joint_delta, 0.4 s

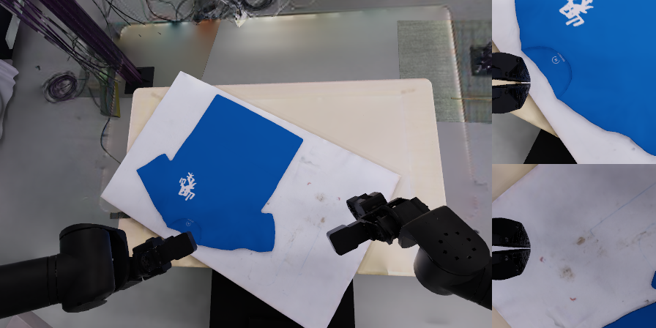R joints -42 -57 85 -116 26 34 52, 343 -195 78, 15 12 -98, 87 45 19, 0. L joints 92 112 43 -128 66 46 20, 228 287 81, 14 -6 -99, -90 -42 -10, 0. Camera 297 -3 881, 20 12 -97, 2 -99 -12

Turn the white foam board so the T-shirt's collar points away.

R442532515599532375512500 L576523535472637436643501
